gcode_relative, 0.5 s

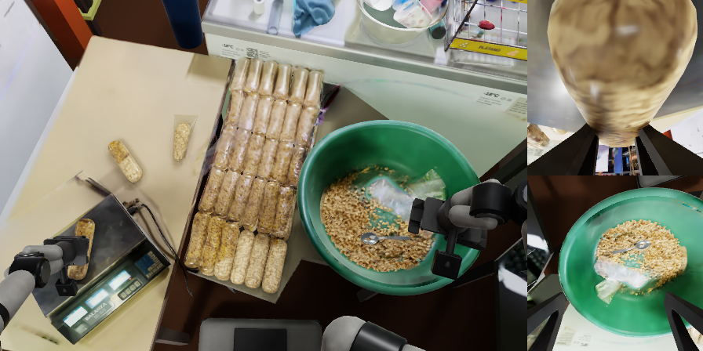R 296 -373 396, -2 -8 -100, 28 96 -8, 89. L 321 466 151, 49 1 -87, -3 100 0, 30. Camera 58 -38 1216, 40 2 -92, 3 -100 -2

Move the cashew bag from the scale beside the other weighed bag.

T1 G91 G1 X0.0 Y0.0 Z0.0 A0.0 B0.0 C0.0 S89.3
T2 G91 G1 X-1.0 Y1.1 Z-2.5 A-0.2 B0.1 C0.0 S57.3
